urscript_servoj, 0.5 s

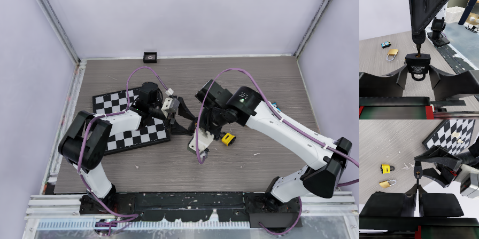R joints 51 83 86 -69 -6 -104, 228 -50 242, 17 38 -91, 36 84 42, 5. L joints -29 100 51 26 80 25, 249 -14 166, -32 -94 -7, -95 32 -3, 54. Camera -172 12 953, 49 2 -87, 0 -100 -3
servoj([0.8849, 1.4570, 1.5062, -1.1977, -0.0979, -1.8198]) # right
rq_move(240) # right
servoj([-0.4982, 1.7499, 0.8912, 0.4526, 1.3912, 0.4407]) # left
rq_move(96) # left

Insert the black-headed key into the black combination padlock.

servoj([0.8322, 1.4780, 1.5258, -1.2277, -0.1755, -1.8872]) # right
rq_move(255) # right
servoj([-0.4978, 1.7497, 0.8964, 0.4481, 1.4019, 0.4487]) # left
rq_move(217) # left
